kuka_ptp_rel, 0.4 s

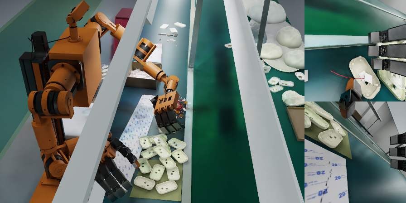R joints 94 -89 -130 -84 -110 117 122, 330 -432 100, 79 -1 -61, 29 89 35, 114, tips -129 -30 147, -226 -162 111, -204 -195 108, -177 -221 95. L joints -135 -78 -29 52 -140 -62 -45, 469 20 24, 38 12 -92, 62 -76 16, 50, tips -131 56 133, -151 123 128, -116 139 127, -92 164 116. Camera 548 -1558 1271, -9 82 -56, 99 11 0

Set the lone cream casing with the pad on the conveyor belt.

L: PTP_REL {A1 -0.69, A2 0.51, A3 0.24, A4 1.79, A5 0.14, A6 1.06, A7 -1.64}
L: GRIP(48.6)
L: SET_thumb({thumb_x 0.2, thumb_y 1.9, thumb_z -1.3})
L: SET_index({index_x -1.3, index_y 0.9, index_z -1.4})
L: SET_middle({middle_x -1.2, middle_y 1.3, middle_z 0.7})
L: SET_ring({ring_x -1.2, ring_y 1.4, ring_z 0.7})
